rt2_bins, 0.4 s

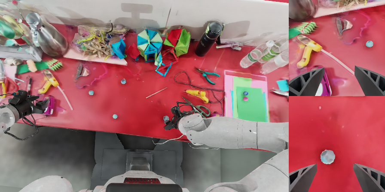R 283 -157 80, 30 18 -94, 50 -87 0, 55. L 336 460 193, 55 -15 -82, -27 -96 -1, 58. Camera 154 10 967, 27 -2 -96, 3 -100 3

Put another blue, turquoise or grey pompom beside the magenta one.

0 124 136 122 127 129 133 96 128 128 128 128 128 128 90
